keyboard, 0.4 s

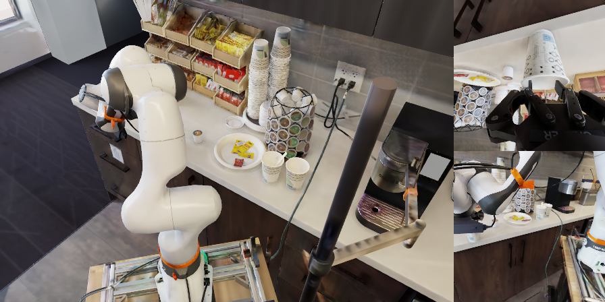R -316 906 1196, 59 68 44, -60 0 80, 51. Camera 1022, 0 67 74, 100 0 0

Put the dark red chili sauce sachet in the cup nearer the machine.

-
